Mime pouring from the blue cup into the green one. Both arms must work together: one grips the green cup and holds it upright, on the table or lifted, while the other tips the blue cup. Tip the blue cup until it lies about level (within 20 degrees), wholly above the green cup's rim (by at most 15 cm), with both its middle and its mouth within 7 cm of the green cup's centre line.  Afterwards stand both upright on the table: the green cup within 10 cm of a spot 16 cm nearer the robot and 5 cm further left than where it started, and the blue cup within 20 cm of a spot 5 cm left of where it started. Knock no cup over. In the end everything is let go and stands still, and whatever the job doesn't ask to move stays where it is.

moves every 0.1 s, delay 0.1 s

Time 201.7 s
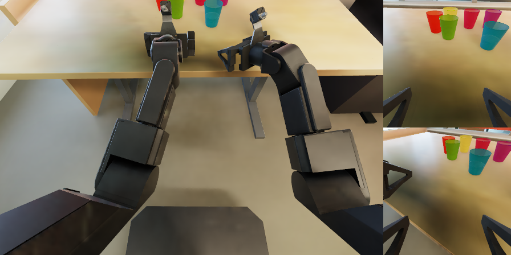C560 R530582372447534578583499556099e580594266 L482584384498536593600499503099e456594273

R498499501 L497496502
L499498501
hold
hold
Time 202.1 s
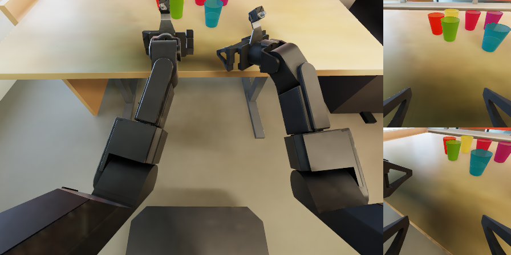C560 R529582372447534578582499557099e580594267 L482583385497536593600499503099e456594274

hold
B505500500
B510500500
B515500500
B519500500
B520500500
B521500500
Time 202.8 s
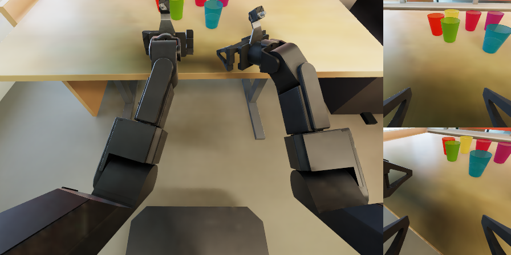C560 R531585373446534577582499557099e583596268 L484586386497536593600500504099e458597274

B520499500
B520499500
B520499500
B521499500
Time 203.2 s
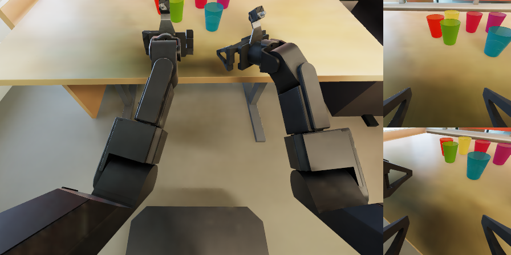C560 R530583374447534578582499557099e580594269 L482584387497536593600500503099e456595276

B521499500
B521499500
B521499500
B520499500
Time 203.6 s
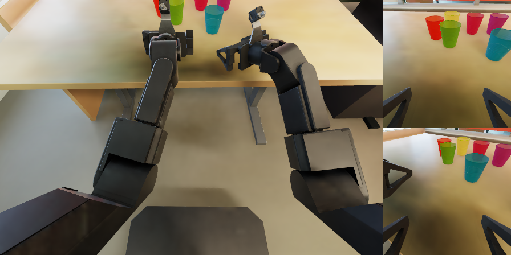C560 R526585374448534578583499556099e576596268 L479586388498536593600500502099e451597276

B520499500
B520499500
B520499500
B521498500
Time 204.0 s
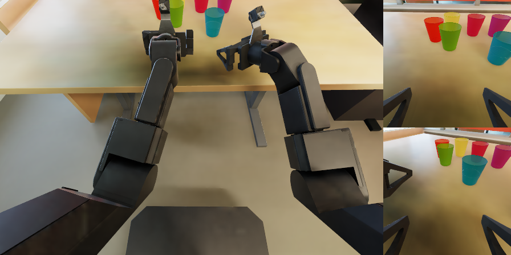C560 R531583374448534578583499556099e581594268 L483584387498536593600500502099e456595276

B521498500
B521498500
B521499500
B520499500
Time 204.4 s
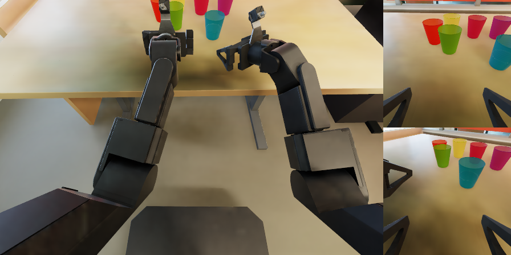C559 R528580374447534577582499557099e579592269 L481581387497536593600500503099e455592276

B520499500
B520499500
B520499500
B521499500
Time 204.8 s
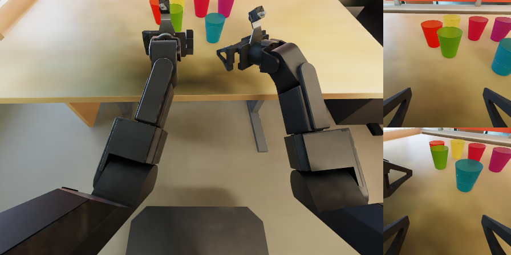C559 R531582375447534577582499557099e581593270 L483583388497536593600500503099e457593277

B521498500
B521498500
B521498500
B520499500
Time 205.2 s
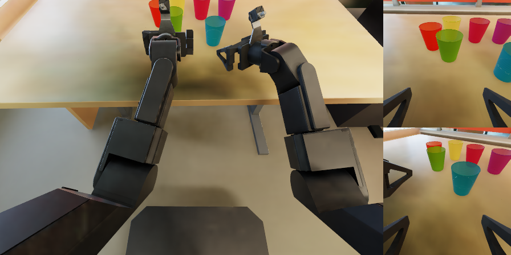C559 R530586378447534578582499557099e581597273 L483587391497536593600500503099e457597280

B520499500
B520499500
B520499500
B520499500
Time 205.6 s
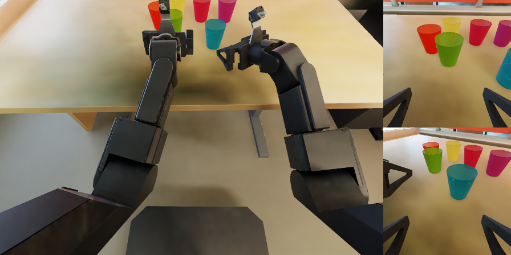C560 R529584374447534578582499557099e580596269 L481585387497536593600500503099e455596276

B521499500
B521499500
B521498500
B521498500
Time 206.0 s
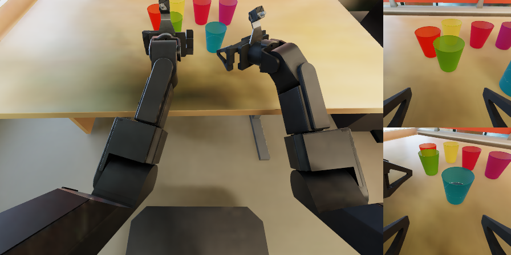C560 R531586372447534577582499557099e581597267 L483587385497536593600500503099e457597274

B520498500
B520499500
B520499500
B520499500
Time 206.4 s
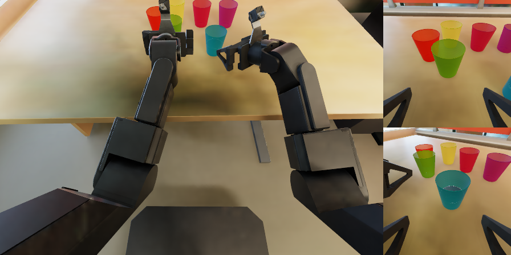C560 R528583374446534577582499558099e580594269 L480584387496536593600500504099e455595275

B516499500
B511499500
B506499500
hold
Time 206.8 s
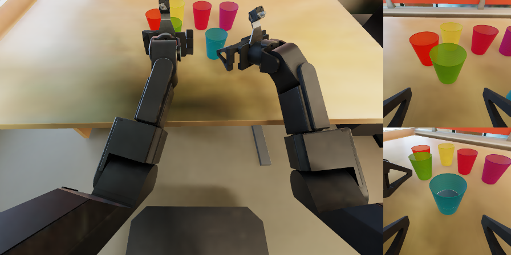C560 R530585373447534578582499557099e581597267 L482586386497535593600500503099e456597274

hold
hold
R496504506 L499504508500499500500
R492507513 L499507517
R485513521 L499512528499497499500
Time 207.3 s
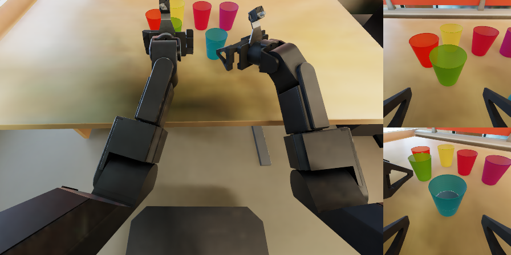C559 R530581380447533578583500556099e581591275 L484582394497534594600501503099e458590283

R483515526 L500515533499496498500
R487514519 L505515523497498498500e499482522
R488516519 L512518522496501497500e499481522
R489516521 L511515526
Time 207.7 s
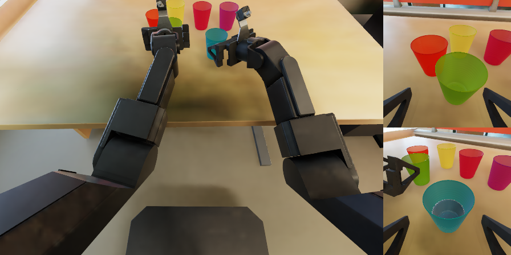C559 R525585389447532578583500556099e577588281 L484585405494533594600499507099e458584291

R490513517 L499514521
R493510512 L500512514
R495509510 L505512511
R496507507499500499495 L505510508498500499495
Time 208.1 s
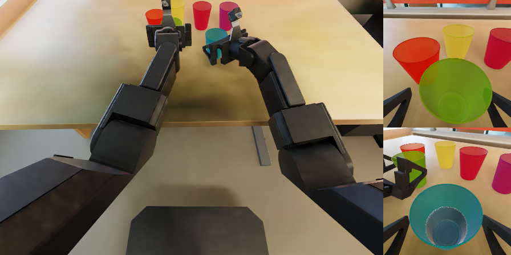C559 R522588394447533578583500556099e575585285 L481589413493534594600501507099e458578296

R497504504499500499495 L507504504499500498495e498492508
R499502502500500499490 L509502500500500498490e498495504
R500501501500501499490 L507500500500502502490
R500500501500500499490 L500500500500500501490
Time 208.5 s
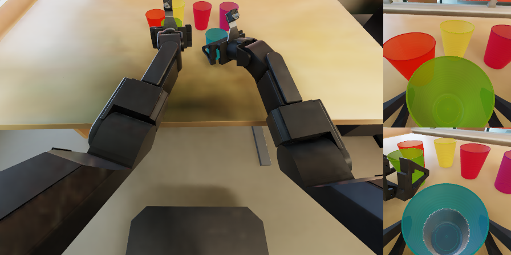C559 R521589395447534578583500556086e574584286 L484590413494535593600499507085e458576298

R499499500500500499490 L498500501500500500490
R501499501500500499490 L501500500500500499490
R500499500501500500490 L500500500500500500490
R500496500500500500490 L501496500500500500490
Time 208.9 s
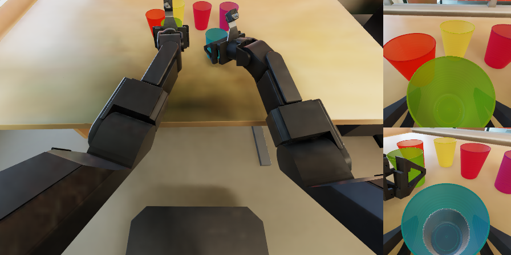C559 R521589395447534578583500556071e574584287 L483590414493535594600500507070e457576298

R500493500500500500490 L500492500500500500490
R500485500501500500490 L500484501500500499490
R500480500501500500495 L500478501501500499495
R499476501502500501495 L501474502503500500495
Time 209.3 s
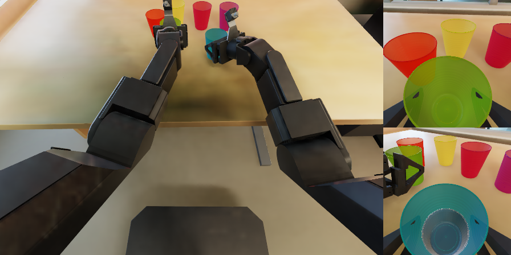C559 R521588395448538576582499557067e574584287 L483587414493537593600499508066e457575299

R499473502502500502495 L501475501503500500495
R500480502502500502505 L501485500502501500505e493496503
R501487502502500502500 L501491500e494497503
R501493501 L501495500
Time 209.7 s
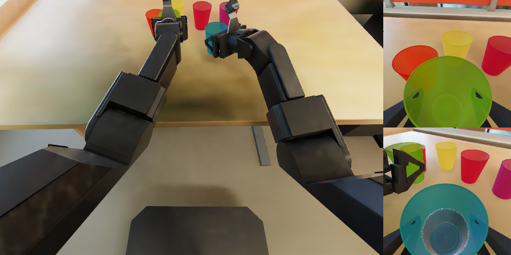C559 R520584395447537577582499557067e574583288 L483583414494536593600499507066e456575300

R502493501 L502495500
R501493501 L504495500
R501493501 L504496500
R501494501 L503497500
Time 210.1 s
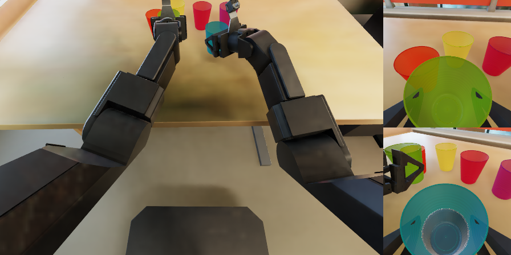C559 R521583395447537577582499557067e574583288 L483583414494536593600499507066e455574300

R500495500 L503498500
R500497500 L502498500
L502499500
hold
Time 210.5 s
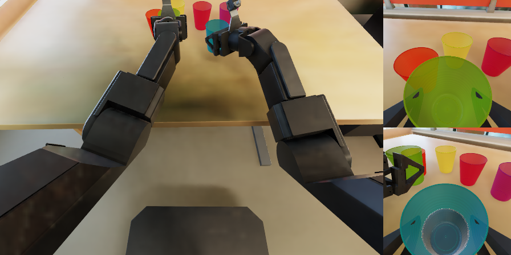C559 R521582395447536577582499557067e574583288 L483582414494535593600499507066e455574300

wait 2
R497497499 L499500495
R493493498500499500500 L497500490500501500500
R484484496501496501500 L496501478500508501500
R479477495501494500500 L488510468499512501500
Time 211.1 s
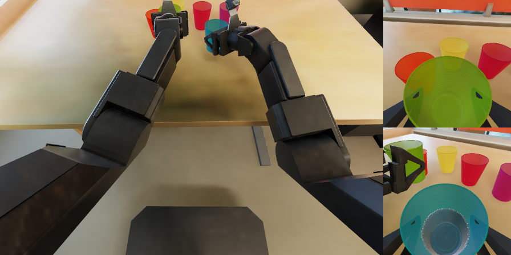C559 R519581395446536576582501558067e572582289 L486578411499534594600498501066e451577297

R472470493502493500500 L478513459500516501500
R467466492502492500500 L481508455500521501500
R459467489502490500500 L481502452501523501500
R458467489502490500500 L481501451501525500500
